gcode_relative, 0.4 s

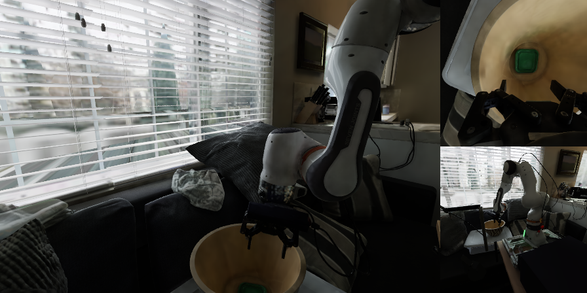R 479 233 -33, 11 7 -99, 88 45 12, 87. Camera 217 695 376, 66 -72 -20, -74 -67 -2

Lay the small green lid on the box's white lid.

G91 G1 X3.3 Y7.9 Z-39.7 A-0.3 B0.1 C-0.3 S86.8
